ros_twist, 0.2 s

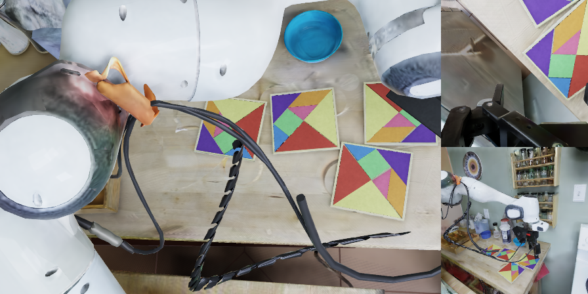R 428 -391 113, 1 -3 -100, 69 73 -2, 87. Camera 144 -205 856, 28 24 -93, 7 -97 -23

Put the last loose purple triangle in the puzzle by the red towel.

twist: {linear: {x: 0.002, y: 0.000, z: 0.064}, angular: {x: 0.01, y: -0.01, z: 0.00}}
gripper: {position: 0.088}
